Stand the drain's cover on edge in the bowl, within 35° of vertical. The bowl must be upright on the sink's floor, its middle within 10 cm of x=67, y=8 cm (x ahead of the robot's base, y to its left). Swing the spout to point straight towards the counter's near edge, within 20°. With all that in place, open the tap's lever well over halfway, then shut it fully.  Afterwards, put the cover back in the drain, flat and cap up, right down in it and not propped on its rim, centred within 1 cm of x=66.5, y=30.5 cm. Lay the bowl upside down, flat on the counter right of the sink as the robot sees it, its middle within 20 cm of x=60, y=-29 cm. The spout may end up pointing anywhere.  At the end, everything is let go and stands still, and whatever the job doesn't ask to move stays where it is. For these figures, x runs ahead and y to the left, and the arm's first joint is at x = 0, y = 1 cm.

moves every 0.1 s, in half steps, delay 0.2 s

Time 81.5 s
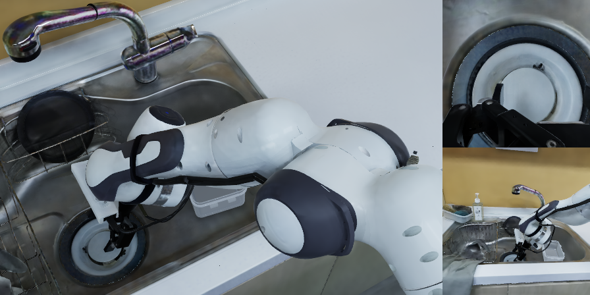C554 R433765385453584475450498586088e533640336

R598388490522512444500
R597396492523514447500
R596408496523514447500
R595416498522516449500
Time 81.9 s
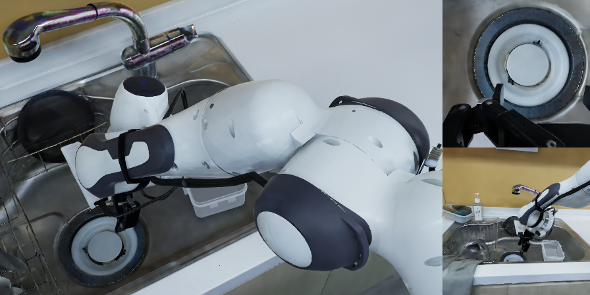C554 R443750387473595485451500587088e531623327

R591428501522516449500
R587436501523514451500
R584444502523514451500
R580450502523514453500
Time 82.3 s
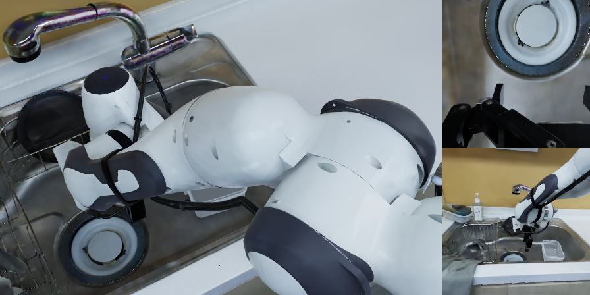C554 R453741388497600497455501589088e528616317

R577456503523514453500
R571458507523514453500
R565464511523512451500
R558472517525512452500
